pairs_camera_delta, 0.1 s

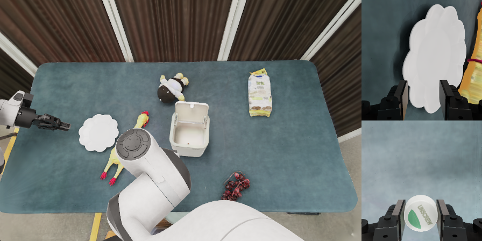R -91 182 691, 0 42 91, -9 90 -42, 28. L -472 26 830, 77 28 57, 63 -28 -72, 30. Camera 845, -1 -39 -92

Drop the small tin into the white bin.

R: position x=+33 y=-55 z=-47 rotation rx=+1.9 ry=+0.5 rz=-0.3 grip=-28 | L: position x=+0 y=+0 z=+0 grip=+1
